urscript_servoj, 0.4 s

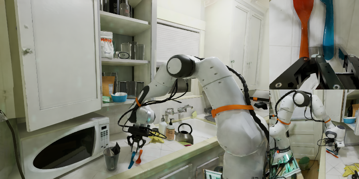R joints -30 28 3 -123 25 152 28, 524 -239 22, 14 17 -98, 96 22 17, 32. Camera 179 560 541, 39 -91 -10, -92 -39 0
servoj([-0.5164, 0.4895, 0.0524, -2.1382, 0.4301, 2.6537, 0.4805])
rq_move(163)

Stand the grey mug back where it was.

servoj([-0.4953, 0.3888, 0.0298, -2.1777, 0.3964, 2.6027, 0.5129])
rq_move(162)
